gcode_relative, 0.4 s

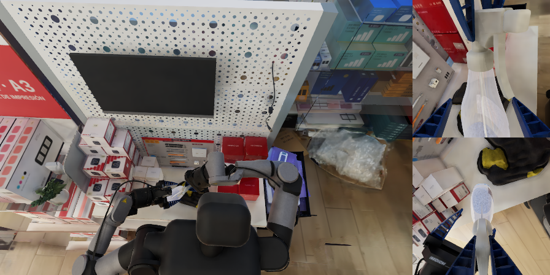R 284 117 296, 6 46 -89, -54 -73 -41, 16. L 281 177 227, 37 -79 -49, -93 -30 -22, 76. Camera -82 10 1336, 53 3 -85, 6 -100 0

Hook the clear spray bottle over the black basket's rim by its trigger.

T1 G91 G1 X0.3 Y-0.2 Z0.4 A0.0 B0.0 C0.0 S0.0
T2 G91 G1 X-9.2 Y20.8 Z5.9 A0.0 B0.0 C0.0 S76.8
